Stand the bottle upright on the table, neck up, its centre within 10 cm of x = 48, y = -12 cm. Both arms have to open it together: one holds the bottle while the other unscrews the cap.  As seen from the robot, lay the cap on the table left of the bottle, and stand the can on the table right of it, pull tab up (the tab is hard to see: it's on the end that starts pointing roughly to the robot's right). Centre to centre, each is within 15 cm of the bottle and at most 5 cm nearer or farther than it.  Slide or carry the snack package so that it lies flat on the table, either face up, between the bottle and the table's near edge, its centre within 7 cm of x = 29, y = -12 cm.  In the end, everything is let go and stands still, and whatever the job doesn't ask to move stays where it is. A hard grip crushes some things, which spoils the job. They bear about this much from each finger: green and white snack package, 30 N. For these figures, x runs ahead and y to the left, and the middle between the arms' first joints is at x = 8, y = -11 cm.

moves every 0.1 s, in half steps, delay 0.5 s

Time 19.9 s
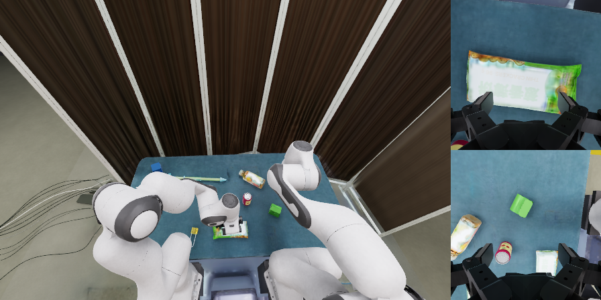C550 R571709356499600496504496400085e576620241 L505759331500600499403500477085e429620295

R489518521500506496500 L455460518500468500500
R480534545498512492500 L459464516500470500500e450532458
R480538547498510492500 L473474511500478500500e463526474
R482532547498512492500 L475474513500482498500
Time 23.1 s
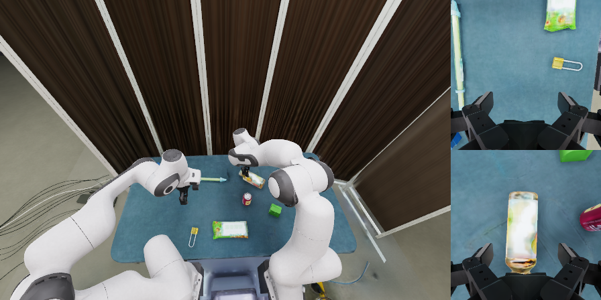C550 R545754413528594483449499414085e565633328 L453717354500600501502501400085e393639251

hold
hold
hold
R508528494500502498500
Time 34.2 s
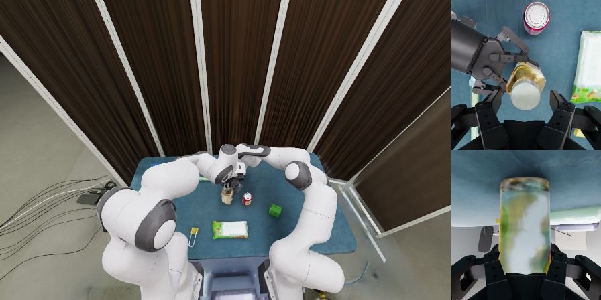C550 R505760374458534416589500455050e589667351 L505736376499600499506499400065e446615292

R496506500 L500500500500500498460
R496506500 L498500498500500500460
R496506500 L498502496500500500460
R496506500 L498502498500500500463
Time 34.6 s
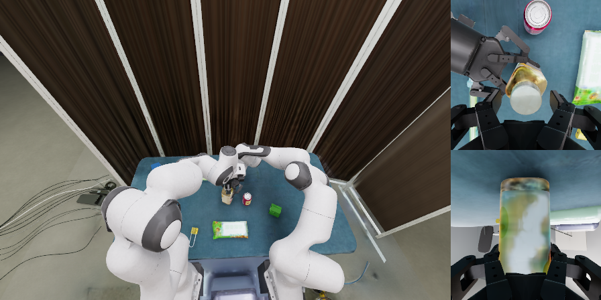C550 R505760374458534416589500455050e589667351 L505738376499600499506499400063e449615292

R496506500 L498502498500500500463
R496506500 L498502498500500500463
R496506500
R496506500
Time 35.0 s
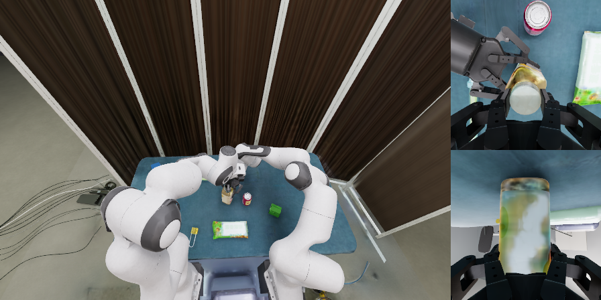C550 R505760374457534416589500455050e589667351 L506738376499600500506500400038e448615292

R496506500
R496506500
R496506500
R496506500
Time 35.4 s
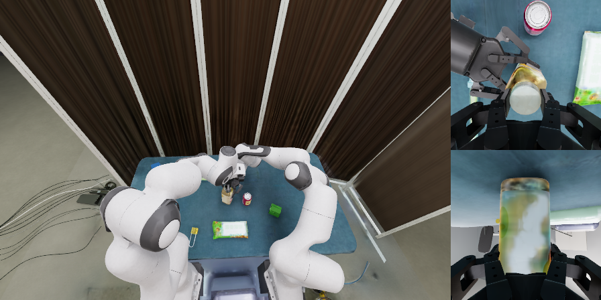C550 R505760374458534416589500455050e589667351 L505738376500600500506500400038e448615292

R496506500
R496506500
R496506500
R496506500
R496506500
R496506500
R496506500
R496506500
R496506500
R496506500
R496506500
R496506500 L498502498500482500490
R496506500 L498502498500466502490
R496506500 L500502498500444502490
R496506500 L500502500500426502490
R496506500 L500502500500410502490
R496506500 L500502500500400502490
R496506500 L500502500500404502490
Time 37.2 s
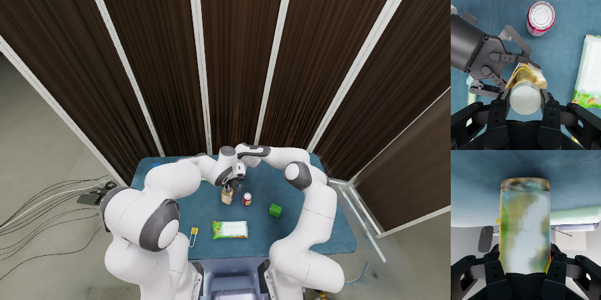C550 R505760374458534416589500455050e589667351 L505738376500600500515500401038e448615292

R496506500 L500500500500500500490
R498506502 L500500500500500500490
R498506502 L500500500498474498490
R498506502 L500500500500490500490
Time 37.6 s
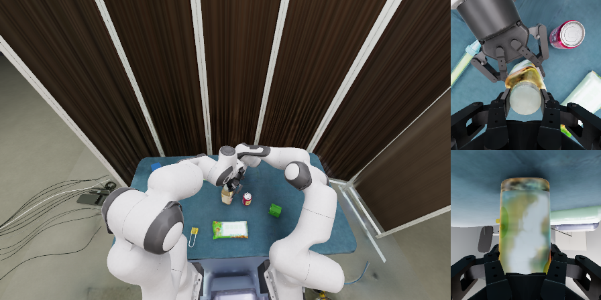C550 R505760374458534416589500455050e589667351 L505738376500600500559500419038e450615291

R498506502
R498506502
R498506502 L502500500500490500490
R498506502 L504500500500478500490
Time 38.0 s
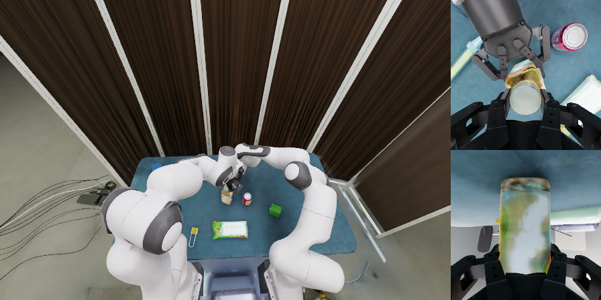C550 R504760374458534416589500455050e589667351 L505738376500600499568499427038e450615291

R498506502 L504500502500470502490
R498506502 L504500502500466502490
R498506502 L504500502500464502490
R498506502 L504500500502464500490
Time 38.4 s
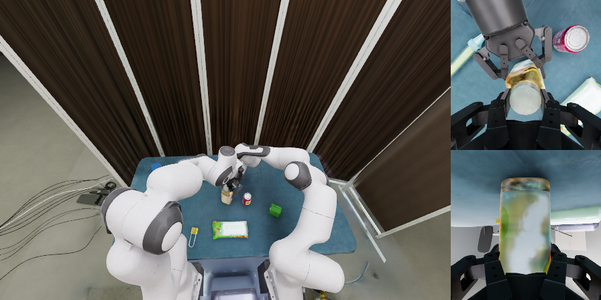C550 R504760374458534416589500455050e589667351 L505738376500600499571499429038e450615291

R498506500 L502500500502464500490
R498506500 L502500500500466500490
R498506500 L502496500500466500490
R498506500 L502494500500464500490
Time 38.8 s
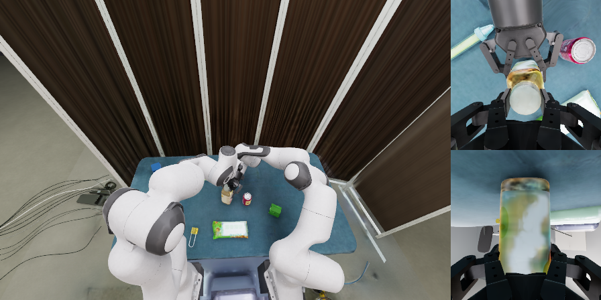C550 R504760374458534416589500455050e589667351 L505738376500600499587500451038e451615290

R498506500 L502492500500464502490
R498506500 L502490500500464500490
R498506500 L504488500500464500490
R498506500 L504488500500464500490
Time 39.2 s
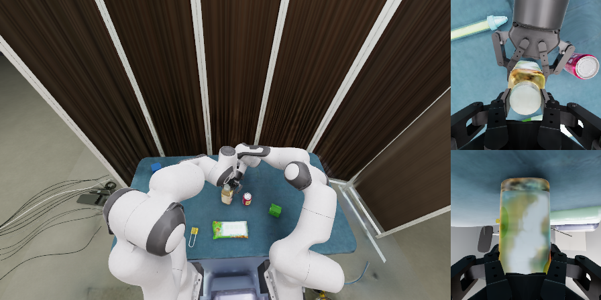C550 R504760374458534416589500455050e589667351 L505738376500600499596500472038e451615290

R498506500 L504486500500466500490
R498506500 L504484500500466500490
R498506500 L502480500500464500490
R498506502 L502478500500464500490
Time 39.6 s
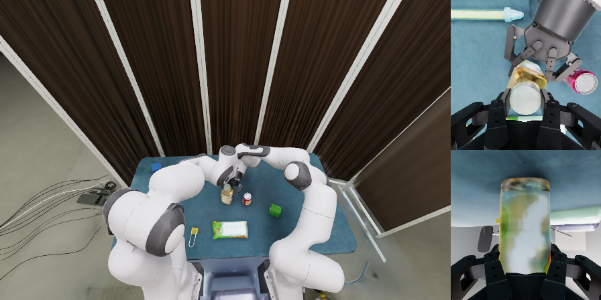C550 R504760374458534416589500455050e589667351 L505737376500600499600500500038e451615290

R498506502 L504476500500466500490
R498506502 L504474500500468500490
R498506502 L504478502502478500490
R498506502 L502486502502488500490
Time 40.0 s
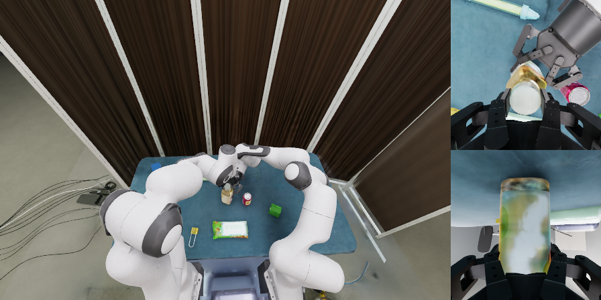C550 R504760374458534416589500455050e589667351 L505735376500600499596500527038e449614289

R498506502 L502494500
R498506502 L504496500
R498506502 L506494502
R498506500 L504494502
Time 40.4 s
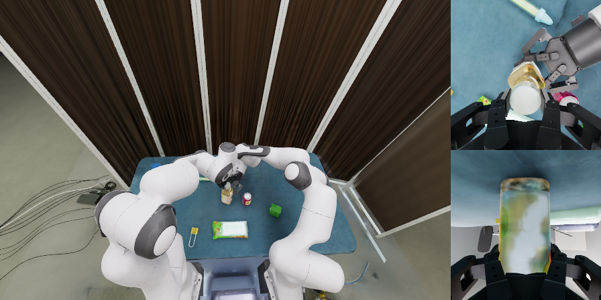C550 R504760374458534416589500455050e589667351 L505731376500600499586501551038e446614288

R498506500 L504494502
R498506500 L502496500
R498506500
R498506500
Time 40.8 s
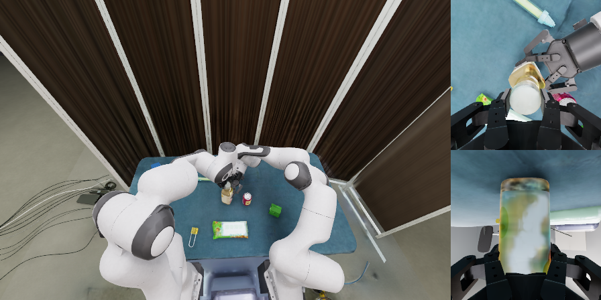C550 R504760374458534416589500455050e589667351 L505731376500600500585501553038e445614288

R498506500
R498506500
R498506500
R498506500
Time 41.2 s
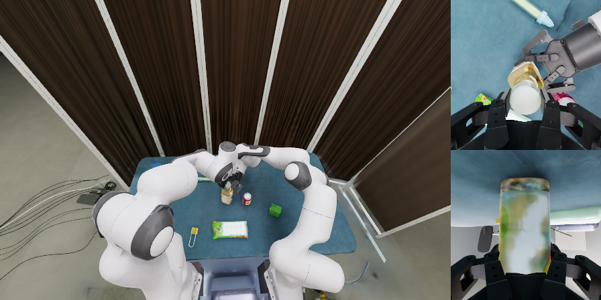C550 R504760374458534416589500455050e589667351 L505730376500600500585500553038e443615288

R498506500
R498506500 L472498499500490500490
R498506500 L442496497500480500490
R498506500 L438496495500484500490
R498506500 L440498493500486500490
R498506500 L444500493500482502490
R498506500 L436500495500480500490
R498506500 L440522495500480498490
R498506500 L452546494500480500490
R498506500 L466556494502482500490
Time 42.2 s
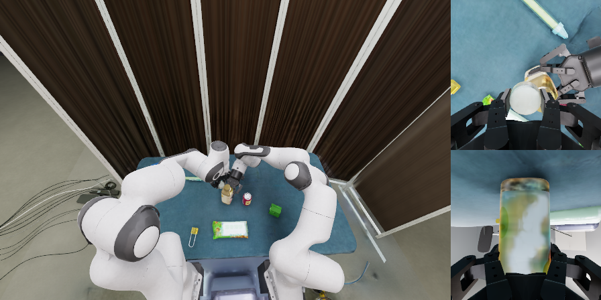C550 R504760374458534416589500455050e589667351 L495729376500600500578500562038e436615286

R498506500 L482560501502488500490e529496521
R498506500 L492564502500490500490
R498506500 L500572502500490500490
R498506502500498500535 L504574504502490500490
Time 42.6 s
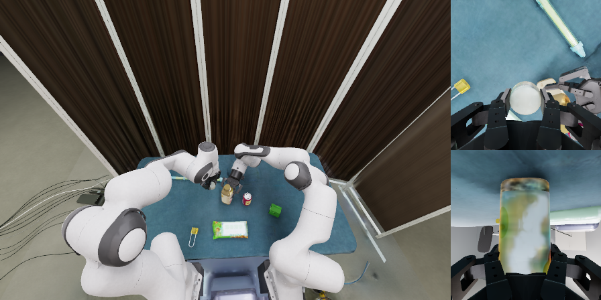C550 R504760374458534416589500455050e589667351 L482732375500600499568501574038e430616283

R500506504500498500535 L500572504502492500490
R500506506502498500535 L498566502500492500490
R500498506502500500528 L502540504
R502488506500500500520 L500544506502496500490
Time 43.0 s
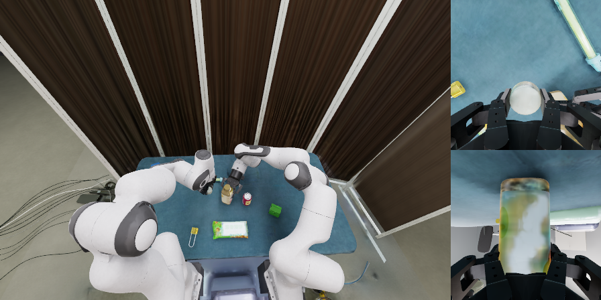C550 R504760374458534416589500455050e589667351 L478744374500600499560501580038e437615286

R504488506498500500512 L498556506502494498490
R504490506 L490574504502494500490
R514484533 L502560502
R525478555 L506540508e549530526
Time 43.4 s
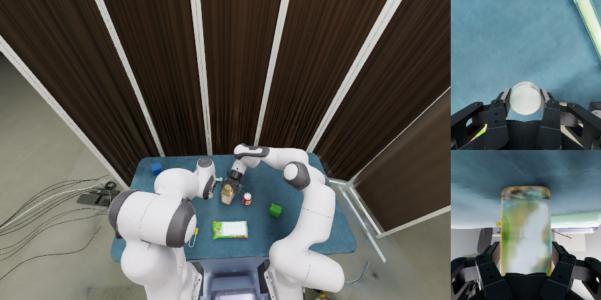C550 R504763374458535416590500455069e588668352 L478758373499600499555501583038e459616292

R531476564 L496534508e537526522
R540472542504498498500 L496530504
R549468526510498496500 L500520504
R559456523512498495500 L498512506
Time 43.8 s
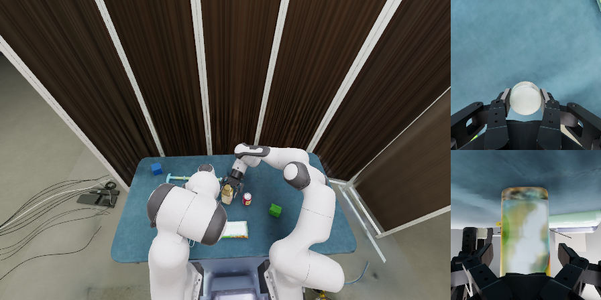C550 R505762376458535416589500455085e588668352 L478770373499600499552501585038e478622296

R537466512506498498500 L494510504
R534474498508498496500 L496510504
R543474488512498495500 L498508504
R567454491518500493500 L496508502
